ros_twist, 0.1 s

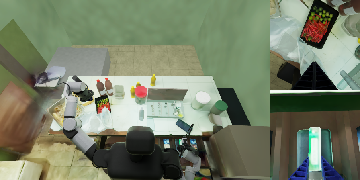R 199 -438 -69, 56 1 -83, 2 -100 0, 24. L 473 403 330, 22 -7 -97, 69 -70 21, 2. Camera -116 -18 1337, 57 3 -82, 3 -100 -2

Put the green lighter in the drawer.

right_twist: {linear: {x: 0.007, y: -0.003, z: -0.056}, angular: {x: 0.00, y: 0.00, z: 0.00}}
right_gripper: {position: 0.009}
left_twist: {linear: {x: 0.000, y: 0.000, z: 0.000}, angular: {x: 0.00, y: 0.00, z: 0.00}}
left_gripper: {position: 0.003}
